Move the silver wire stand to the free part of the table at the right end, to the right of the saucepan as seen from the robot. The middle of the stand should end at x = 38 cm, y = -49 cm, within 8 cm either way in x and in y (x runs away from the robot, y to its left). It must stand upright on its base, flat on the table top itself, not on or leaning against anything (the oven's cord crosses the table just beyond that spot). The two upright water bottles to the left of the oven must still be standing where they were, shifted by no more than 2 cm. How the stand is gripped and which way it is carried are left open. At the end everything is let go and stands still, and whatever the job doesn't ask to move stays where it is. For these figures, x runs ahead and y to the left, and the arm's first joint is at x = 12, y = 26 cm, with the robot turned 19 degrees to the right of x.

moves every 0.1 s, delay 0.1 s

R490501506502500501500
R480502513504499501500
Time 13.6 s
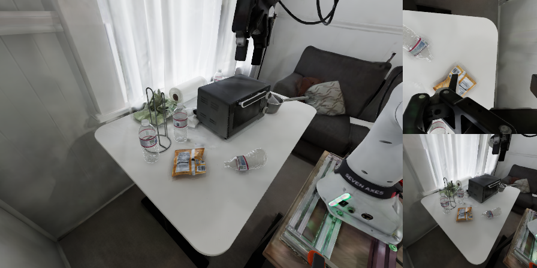C540 R529530342496594467438472427088e638457309

R462504524507499503491
R448505532509498503491
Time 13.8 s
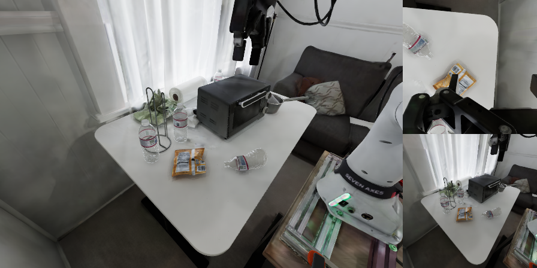C540 R527530344495595469438473426087e637457310

R437507539511498503489
R432509542511498503500
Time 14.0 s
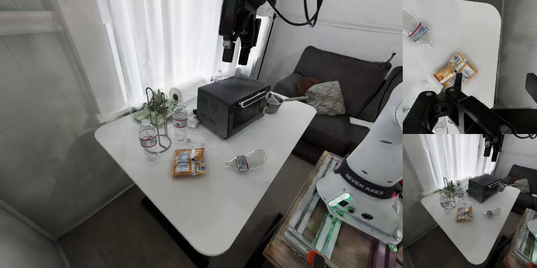C540 R521531348493596474439475425078e633456312

R429510544511498503493
R428511545511498503500
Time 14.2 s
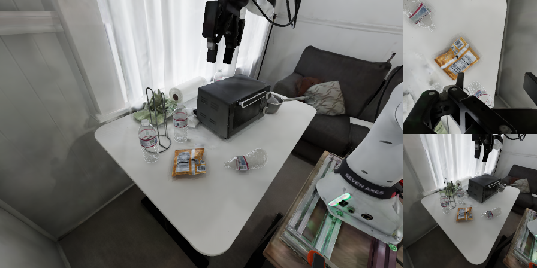C540 R512533354491597479441478422075e626456316

R428511545512499503492
R428512545512499504500
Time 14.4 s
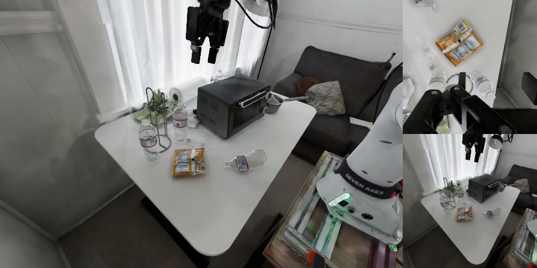C540 R502535360490598485443482420071e619456321

R428515544512499504492
R429517543511499504500
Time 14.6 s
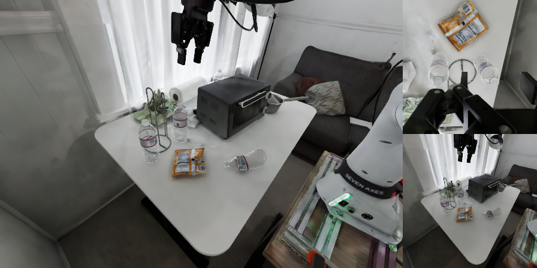C540 R493537366488599491444486418066e611457326

R430522542511500504492
R430526541511500505500
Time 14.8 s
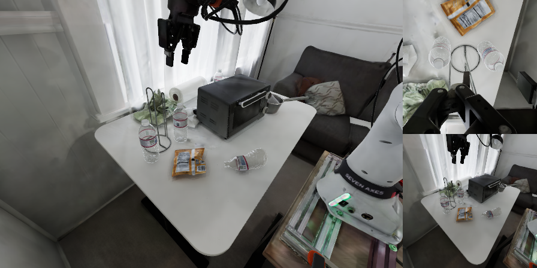C540 R484540372486599497445490417062e604459330

R435532537511499505493
R440537533511499505500
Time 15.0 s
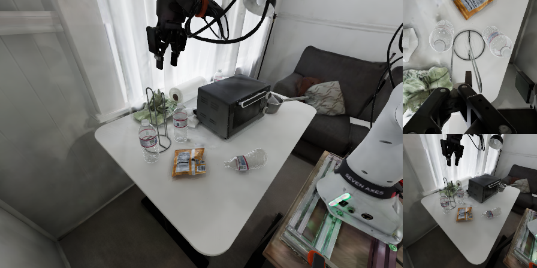C540 R475545378484599502446493416057e597462334

R453537525509499504493
R464534518508500503500
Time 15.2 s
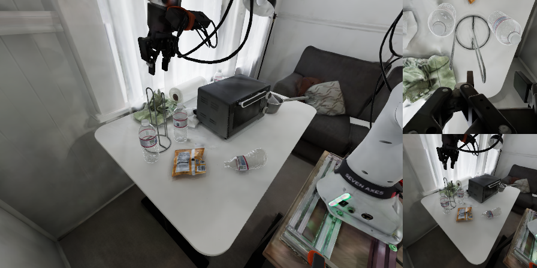C540 R468551383482598507447496415054e591465338

R477520512505500502500
R486507508504501502500
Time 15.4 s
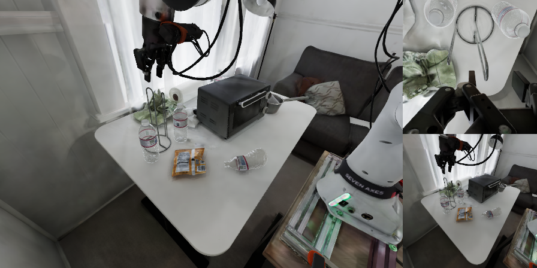C540 R463557385481598510447499415050e587468340

R491497506503501502500
R494493506502501502500
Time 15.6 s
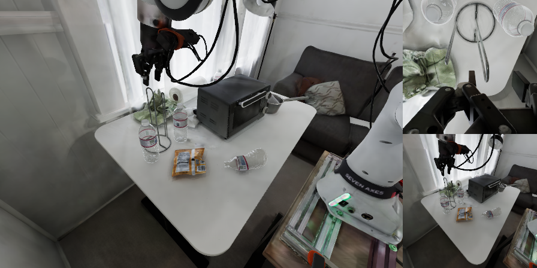C540 R462560385481598511448499415050e586469341

R495493505
R496494504
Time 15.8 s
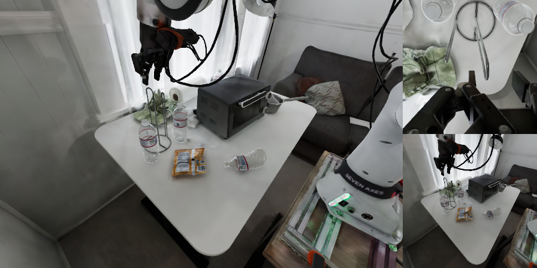C540 R461559386480597511448499415050e586469341

R497496503
R498498501
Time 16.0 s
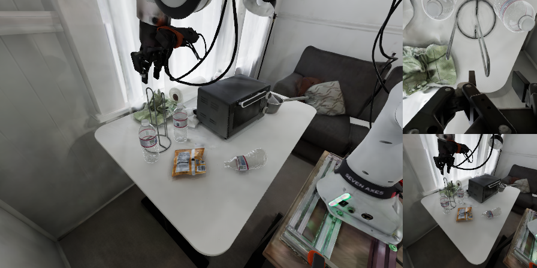C540 R461558386480597512447499415050e586469341

hold
hold
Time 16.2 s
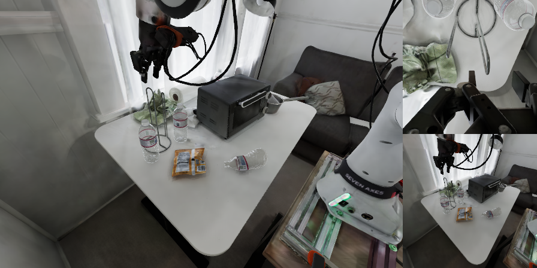C540 R461558386479597512447500415050e585469341

hold
hold
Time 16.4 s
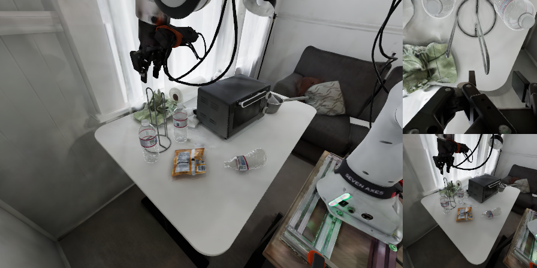C540 R460558386479597513447500415050e585469341

hold
R500510500
R499519500
R498530501500501500494
R498538500500501499494
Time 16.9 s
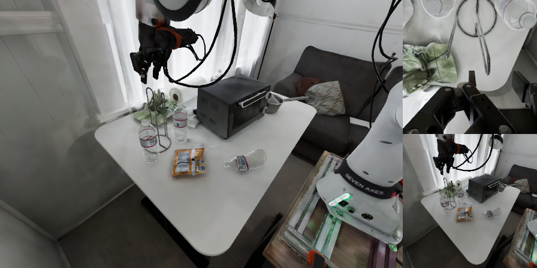C540 R460560387479597513447500415049e585470341

R498539500500501499492
R497536500
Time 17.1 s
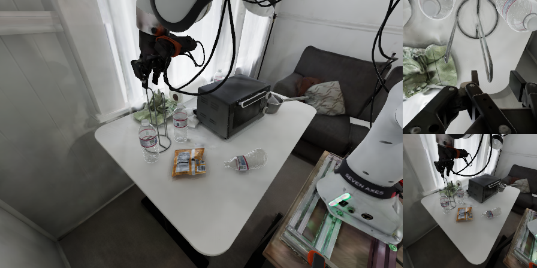C540 R460565387480597513446500416043e583471342

R498528501500500500495
R498521501
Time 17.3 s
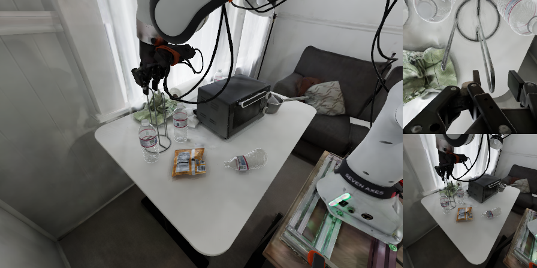C540 R459571387480597513446500416040e581473343

R500512501500500500460
R501506500500500500462
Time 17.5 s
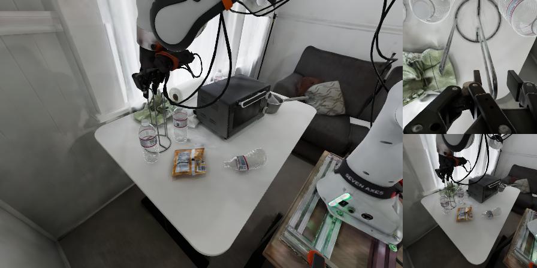C540 R458574387480597513446500416037e580474344

R502502499500500500463
R502501499500500500473
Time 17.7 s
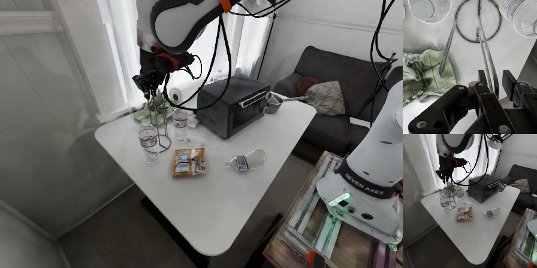C540 R458574387480597513446500416022e579474344

R502501499500500500483
R502501499500500500492
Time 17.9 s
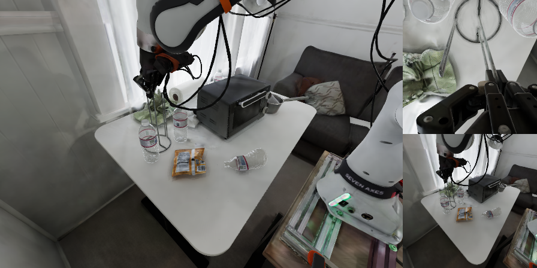C540 R458574387480597513446500416007e579474344

R502501499500500500494
R502501499500500500495
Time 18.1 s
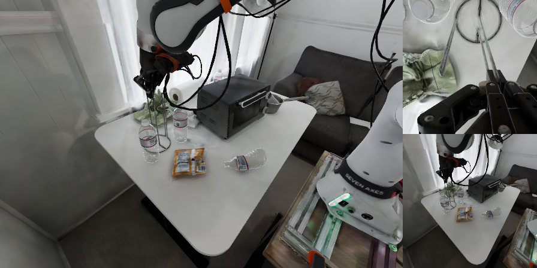C540 R458574388480597513446500416006e579474344

R502501499500500500495
R502501499
R502501499
R502501499
R502501498
R499493503
R495486508
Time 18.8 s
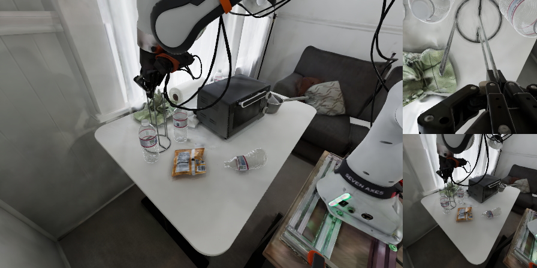C540 R458574388480597513446500416006e579474344

R491474513
R487462518
R485454521
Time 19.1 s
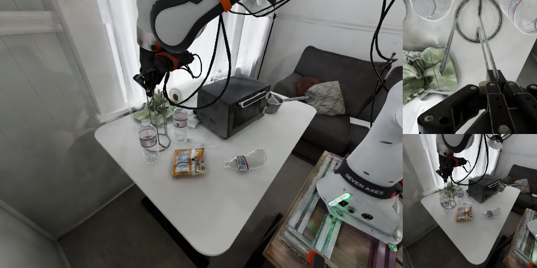C540 R458572389479597514446500416006e579474344

R485451522
R488464516
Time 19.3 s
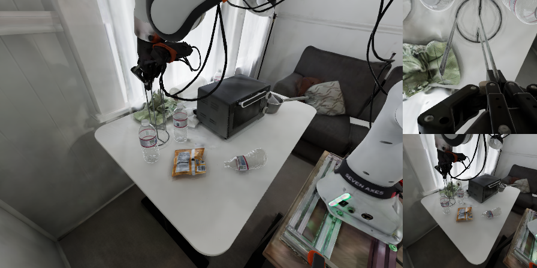C540 R456566392479597515445501416006e579474344

R491478510
R493490505497498499495
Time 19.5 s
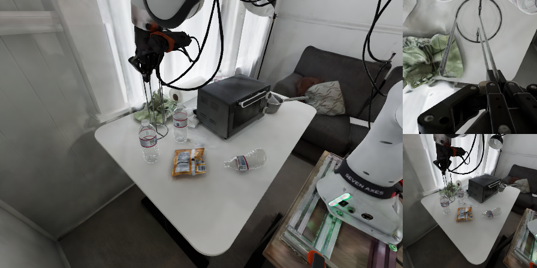C540 R455561394479597516445502417006e579474344

R494495503497498499495
R494496503497498499495
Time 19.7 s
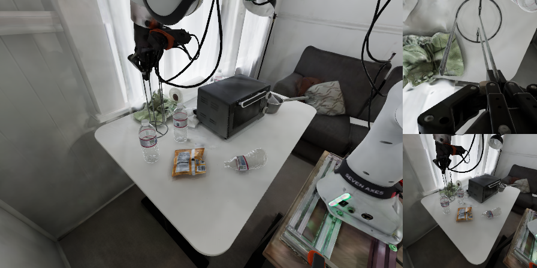C540 R455560394479597516445502417006e579474344

R494495503497498499495
R494494503497498500495
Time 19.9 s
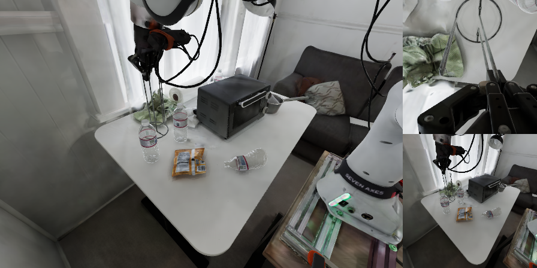C540 R455561394480597515445502416006e579475344

R494494503
R496495502
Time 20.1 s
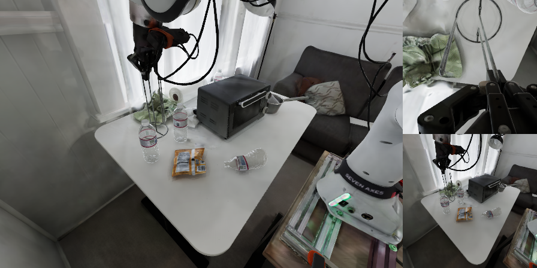C540 R454560395480597514446501416006e578476345

R498497500
R499499498
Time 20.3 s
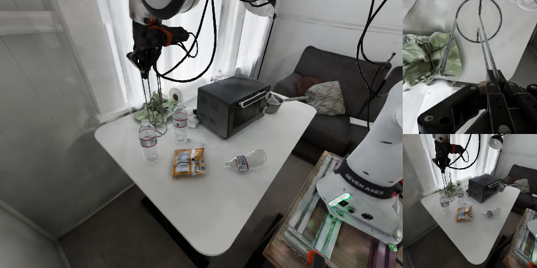C540 R453559396480597513446500416006e578476346

R500500498
hold
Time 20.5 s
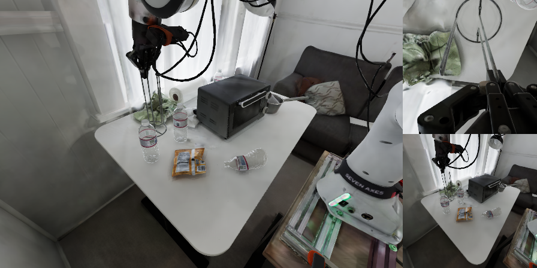C540 R453559395480597513447500415006e578476346

hold
hold
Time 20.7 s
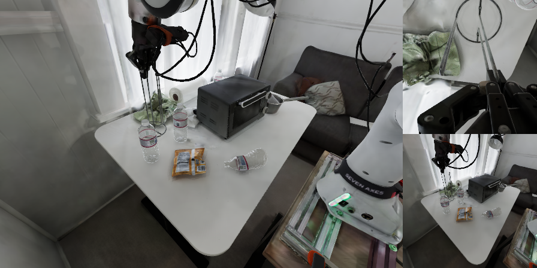C540 R453559395480597513447500415006e578476346

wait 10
R499490503
R497480508
R494463515
R492449522
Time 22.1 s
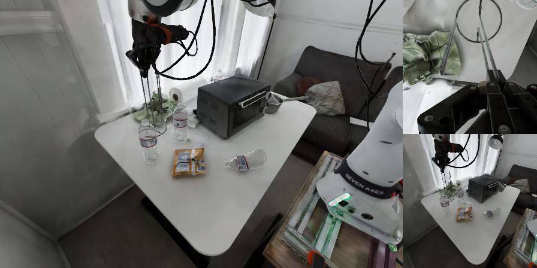C540 R453557396480597513446500416006e578476346

R492437529500501500495
R492431534
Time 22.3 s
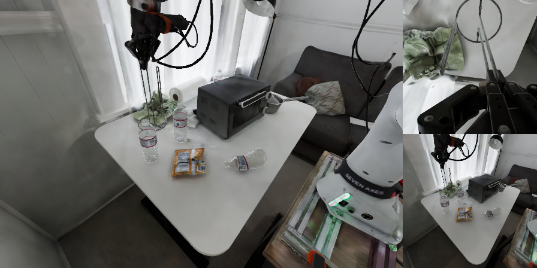C540 R453550399480597513446500416006e578476346

R497431538500502501495
R501434541
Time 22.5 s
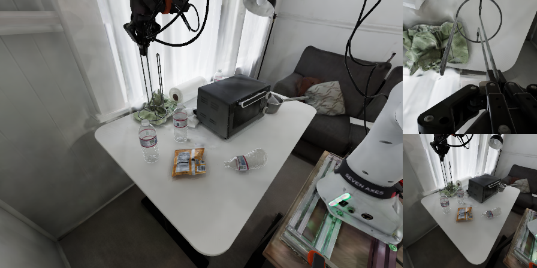C540 R454539403481597514445501417006e578477347

R512440543500503501495
R522445544500503500495
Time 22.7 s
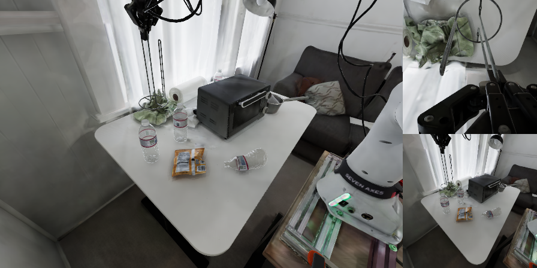C540 R456528409480597514443500418006e577478349

R535455544500504500495
R544461542500504500495
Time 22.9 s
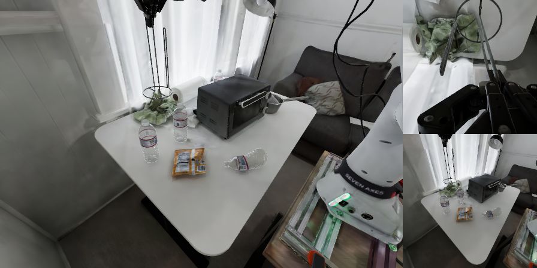C540 R460520415481597514441501419006e578478350

R554470539500505500495
R564474535500505500495
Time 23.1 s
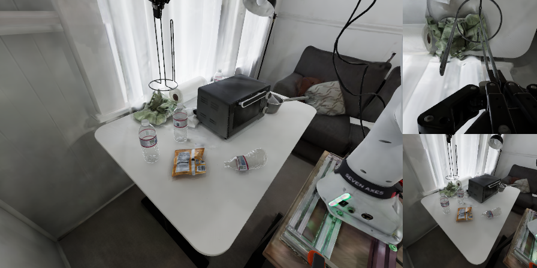C540 R466515422481597515439500421006e580477352

R571480530500506500495
R577485526500506500495
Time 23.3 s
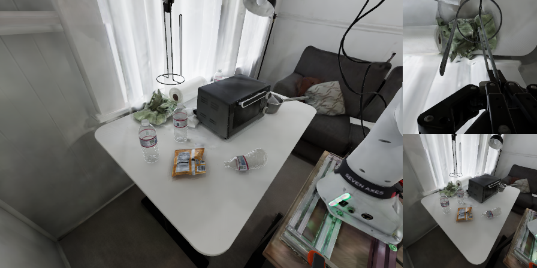C540 R475511428481597515437500423006e584475352

R580489524500507500495
R580492524501508500495
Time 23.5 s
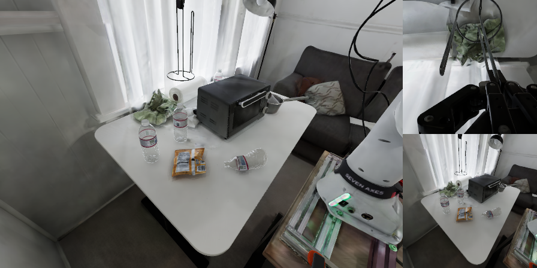C540 R486508433482597515434500425006e590471351

R579495524501508501495
R578497525501508501495
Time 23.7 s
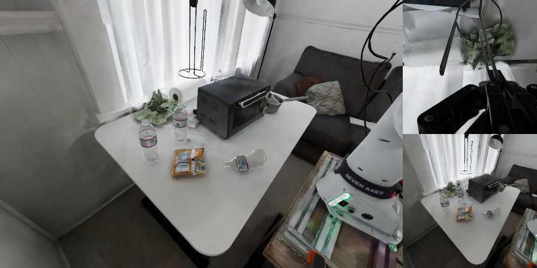C540 R497507437484597516431500428006e596467349

R577498526501508501495
R576498527501509502495
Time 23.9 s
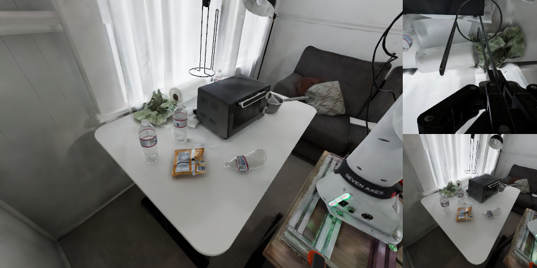C540 R509506442485598516427500431006e602464346

R575498528502509502495
R574497529502509502495
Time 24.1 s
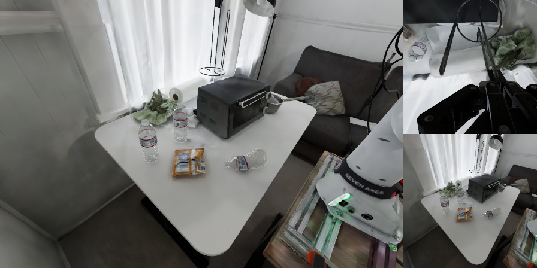C540 R520506446486598517424500435006e606462344

R572497530502509502495
R571497531502509502495
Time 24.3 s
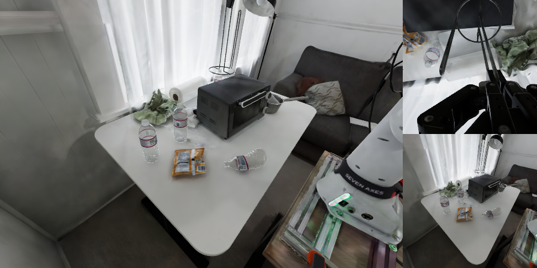C540 R532505451487598518421501439006e610460343

R569498533502509502495
R569498535502509502495
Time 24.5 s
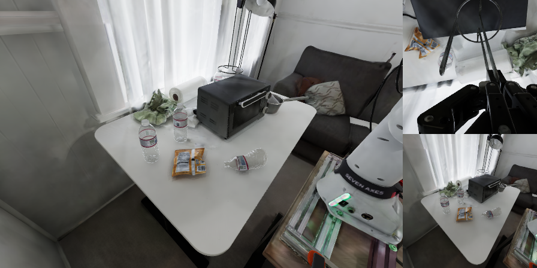C540 R543505456488598518418501443006e612460342

R568499537502509502495
R567499539502509502495
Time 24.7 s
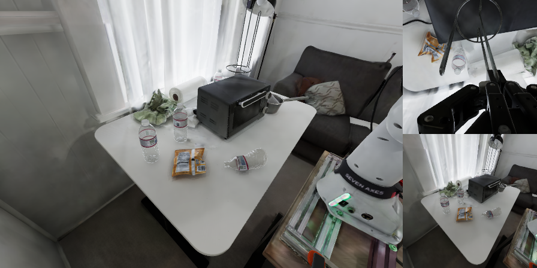C540 R554505460489598519415501448006e615459342

R566500540502509502495
R564500542502509502495
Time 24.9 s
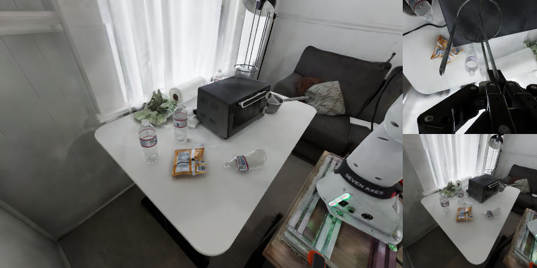C540 R565505465490598519412501452006e616459342

R563503546503509502495
R562504550503509501495
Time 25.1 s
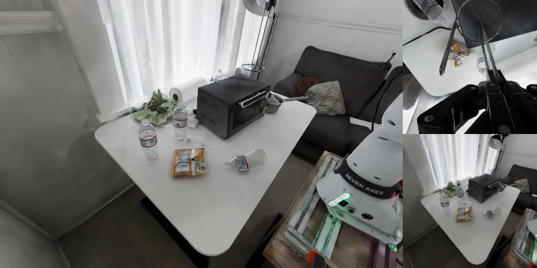C540 R576506470491598520410500457006e618459343

R561506553503508501495
R561506555502508501495
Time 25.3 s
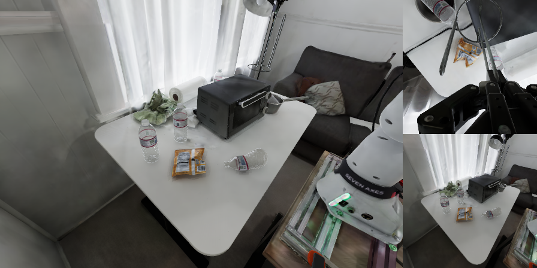C540 R586507475491598520408500462006e619460345

R560509557502508500495
R560510559503508500495
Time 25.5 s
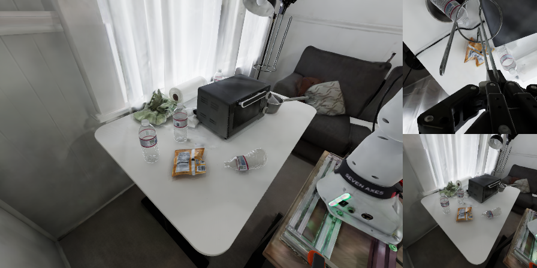C540 R596509481491597521406499466006e619461349

R560514558502507499495
R560516558502507499495
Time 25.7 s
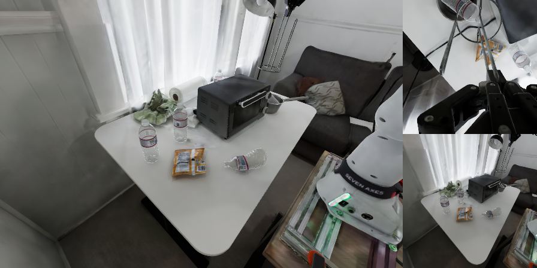C540 R606511487492597521405499470006e619463354

R559520558503507499495
R559523557502506499495
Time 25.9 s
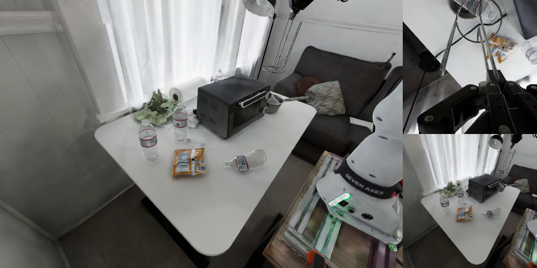C540 R615514494493597521403498474006e620466360

R558528555502506499495
R557532555503505498495
